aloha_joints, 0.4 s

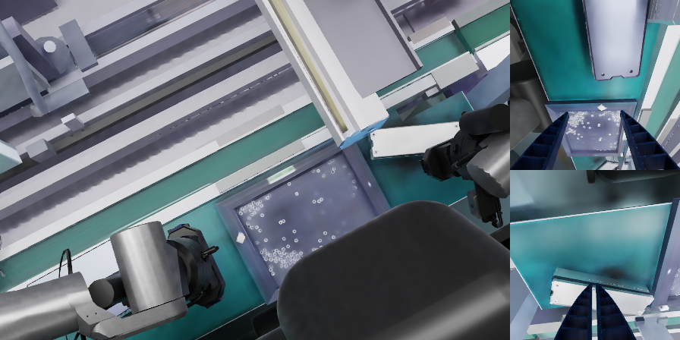R joints 27 -39 -1 -134 -33 82 112, 175 -334 53, 14 0 -99, 11 99 2, 4. L joints -72 61 -97 -134 -125 -55 83, 201 101 95, 0 -21 -98, 100 0 0, 68. Camera 146 45 1145, 14 -8 -99, -47 -88 0
[-1.259, 1.063, -1.696, -2.337, -2.180, -0.960, 1.441, 0.67, 0.475, -0.689, -0.025, -2.341, -0.571, 1.424, 1.961, 0.04]

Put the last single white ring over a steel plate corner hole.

[-1.259, 1.063, -1.696, -2.337, -2.180, -0.960, 1.441, 0.67, 0.493, -0.740, -0.150, -2.232, -0.685, 1.370, 1.907, 0.01]
